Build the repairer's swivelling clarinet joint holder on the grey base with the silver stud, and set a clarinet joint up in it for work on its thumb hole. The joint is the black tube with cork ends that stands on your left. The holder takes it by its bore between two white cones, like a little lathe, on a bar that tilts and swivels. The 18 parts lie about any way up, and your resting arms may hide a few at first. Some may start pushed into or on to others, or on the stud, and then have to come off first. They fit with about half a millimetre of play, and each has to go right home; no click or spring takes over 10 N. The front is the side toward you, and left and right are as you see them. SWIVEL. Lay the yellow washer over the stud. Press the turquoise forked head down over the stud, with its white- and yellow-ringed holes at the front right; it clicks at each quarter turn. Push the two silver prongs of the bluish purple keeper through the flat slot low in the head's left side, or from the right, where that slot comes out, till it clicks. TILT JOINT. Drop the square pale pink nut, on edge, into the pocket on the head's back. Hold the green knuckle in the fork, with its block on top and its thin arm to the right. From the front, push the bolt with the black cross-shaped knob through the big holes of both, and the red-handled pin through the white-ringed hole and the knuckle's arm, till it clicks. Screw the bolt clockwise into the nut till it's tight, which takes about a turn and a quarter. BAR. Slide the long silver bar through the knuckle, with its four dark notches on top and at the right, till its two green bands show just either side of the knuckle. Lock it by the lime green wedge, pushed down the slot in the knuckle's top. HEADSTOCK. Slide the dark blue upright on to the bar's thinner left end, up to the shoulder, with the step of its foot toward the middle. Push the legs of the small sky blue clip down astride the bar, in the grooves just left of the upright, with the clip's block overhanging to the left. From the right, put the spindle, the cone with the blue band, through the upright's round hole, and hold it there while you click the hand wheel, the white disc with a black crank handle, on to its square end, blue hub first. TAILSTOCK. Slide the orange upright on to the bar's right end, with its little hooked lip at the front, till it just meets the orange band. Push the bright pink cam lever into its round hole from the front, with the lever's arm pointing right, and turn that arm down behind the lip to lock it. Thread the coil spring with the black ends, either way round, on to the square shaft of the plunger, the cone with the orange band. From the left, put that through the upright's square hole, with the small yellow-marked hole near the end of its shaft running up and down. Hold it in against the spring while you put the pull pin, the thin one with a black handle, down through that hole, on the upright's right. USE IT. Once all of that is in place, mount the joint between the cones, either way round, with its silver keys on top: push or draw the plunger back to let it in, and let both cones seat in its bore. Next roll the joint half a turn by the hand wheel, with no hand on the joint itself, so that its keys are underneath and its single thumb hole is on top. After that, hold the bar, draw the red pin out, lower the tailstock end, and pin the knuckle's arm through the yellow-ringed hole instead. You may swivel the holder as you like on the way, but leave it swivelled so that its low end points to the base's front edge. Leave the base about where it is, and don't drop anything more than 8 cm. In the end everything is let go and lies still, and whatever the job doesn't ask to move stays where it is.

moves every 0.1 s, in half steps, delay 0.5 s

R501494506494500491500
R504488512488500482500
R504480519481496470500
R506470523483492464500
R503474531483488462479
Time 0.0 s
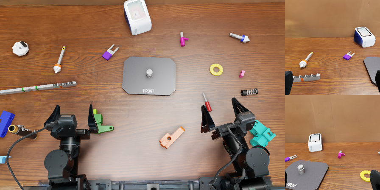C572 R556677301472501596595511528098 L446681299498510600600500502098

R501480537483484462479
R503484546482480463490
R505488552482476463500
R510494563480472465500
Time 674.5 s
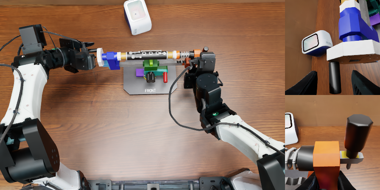C572 R544688343497534594600500504021 L458679346569551551504568426041

L501500498500500500490
L501500498500500500490
L501500498500500500490
hold
hold
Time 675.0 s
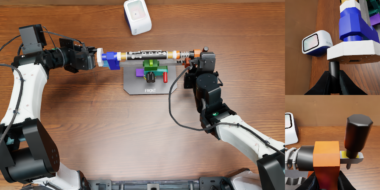C572 R544688343497534594600500504021 L458679346569551551504568426011

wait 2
R496496499502500501490 L501490496501500498490
R493492500 L501482491
R496496499 L502482487
R497496501 L502480482
R497500501502498501490 L500478478
R498502499 L501482474
R497504498499498502490 L502488472501502498490
R496504499 L504492469498502499490
R496506499497498501490 L503496468
R496508499 L501498467
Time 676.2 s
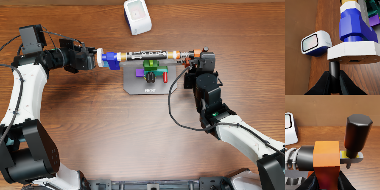C572 R543688343497534594600499503021 L458679345569552550504567426012

R496508499 L501502467
R497510498 L499508466500500500490
R497512498496498499490 L499516466
R497514498 L500522468
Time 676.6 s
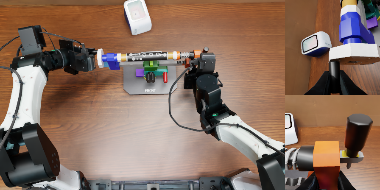C572 R544688342497533594600500503021 L459678344569552550504567426012

R497514498 L499530470
R497514498494498498490 L498536472
R501516498494500498490 L498540472492500502490
R503516499494500498490 L498546474492500502490
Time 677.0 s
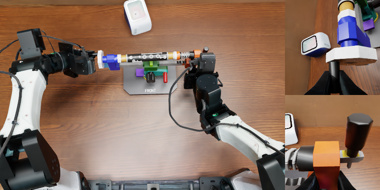C572 R544688342497533594600499503021 L459677341569552551504567426012

R503514499 L497550476491500503490
R501514498 L497556479491498503490
R500514500 L495560482489498505490
R500510500 L495548489495498504490
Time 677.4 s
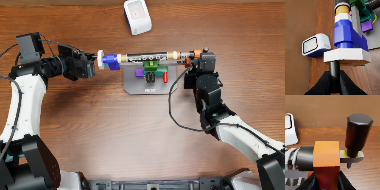C572 R544688342497533594600499503021 L459677339569550552504569427012

R497508501 L494538498
R499506502 L497540498
R498502503499500502490 L497540501
R498500503 L497540505495500504490
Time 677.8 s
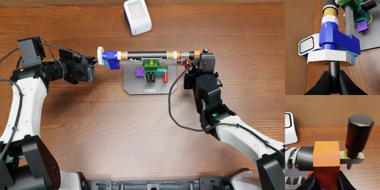C572 R544688342497534594600499503021 L459680336569551551505567426012

L494536501
L493528500
L493520500
L494520498
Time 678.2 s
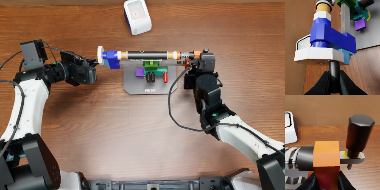C572 R544689342497534594600499503021 L459682337569551551504568427012

L494520498
L494520498
L496520499
L497518498
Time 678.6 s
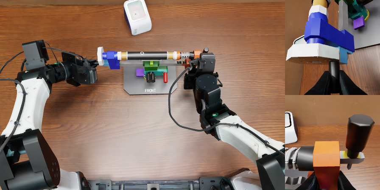C572 R544689342497534594600499503021 L459685337569552550504567426012

L498512496
L498508496
L499508497
L499506497
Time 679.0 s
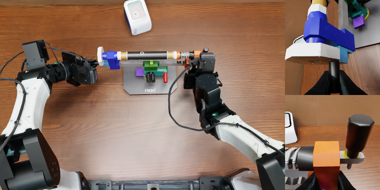C572 R544689342497534594600499503021 L459685337569552550503567426012

L499506497
L499504497
L499504497
L498504499
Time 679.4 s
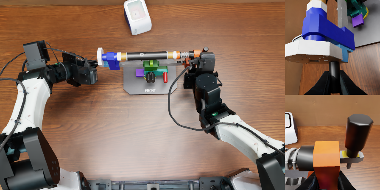C572 R544689343497534594600499503021 L459686337569552550503567426012

hold
hold
hold
hold
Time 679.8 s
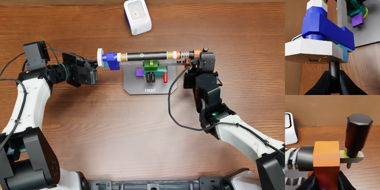C572 R543688343497534594600500503021 L459687337569553550503567426012

hold
R500496500502500501490 L498500499
R499492502 L497498498
R500494500 L497496498
R499492502 L498494496
R499492502 L497494498
R499492502 L497494498
R499492502 L497494498
R499492502 L497492498
R500494500 L498492499
R500494500 L497492501
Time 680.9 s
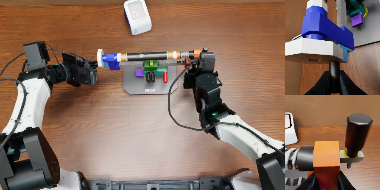C572 R543688343497534594600500503021 L459687337569553550503567426012

R500494500 L497492501
R500494500 L497492501
R500494500 L499492502
R500496500 L499492502
R500496500 L499492502
R500496500 L499492502
R500496500 L499492502
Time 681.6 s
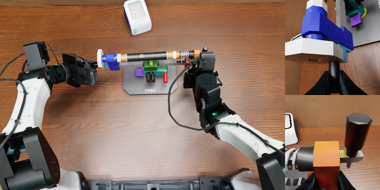C572 R543688343497534594600500503021 L459687337569553550503566425012

L499492502
L499492502
L501492503
L501494503
L501494503
L501494503
L502494501
